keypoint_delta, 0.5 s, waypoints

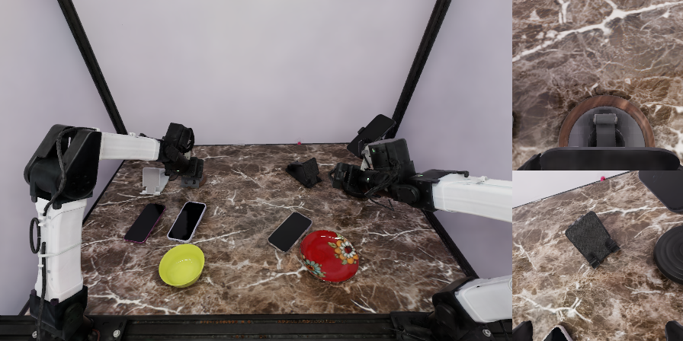R 250 478 524, -24 58 78, 94 33 4, 95. L -255 584 686, 3 82 58, 99 3 -10, 82. Camera 635, -1 65 76, 100 2 0

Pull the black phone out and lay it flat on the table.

R456474531618506558607478457 L492436467543473498541489535
